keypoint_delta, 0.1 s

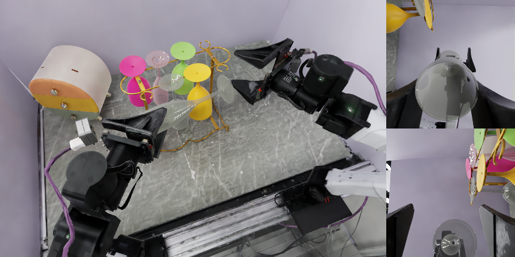R 110 421 423, -71 2 71, 1 100 -2, 91. L -70 424 275, 27 4 96, 3 -100 3, 52. Camera 833, 0 86 51, 100 0 0

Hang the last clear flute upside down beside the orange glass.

R498502499500495500501504500 L502496508498534499503453503
